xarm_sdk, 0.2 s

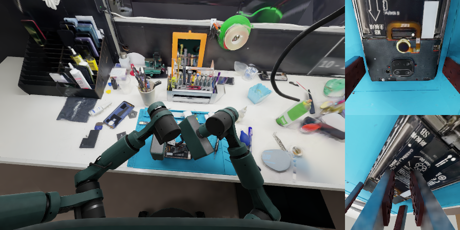R 453 -31 26, -1 48 -87, -86 -45 -24, 13. L 450 46 25, 0 1 -100, -99 10 0, 71. Base. Head 0 57. Camera 213 1 638, 55 0 -83, 1 -100 0
right.set_servo_cartesian([453.2, -31.3, 26.5, -164.6, 24.9, -55.9])
right.set_gripper_position(131)
left.set_servo_cartesian([450.4, 45.8, 25.0, -180.0, 0.6, -95.8])
left.set_gripper_position(703)
base.move(0.0, 0.0, 0.0)
head.move(0.0, 57.3)

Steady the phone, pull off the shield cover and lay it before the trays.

right.set_servo_cartesian([453.2, -31.6, 26.5, -164.7, 24.9, -56.0])
right.set_gripper_position(120)
left.set_servo_cartesian([450.7, 45.0, 24.4, -179.9, 0.6, -95.8])
left.set_gripper_position(690)
base.move(-0.1, 0.0, 0.0)
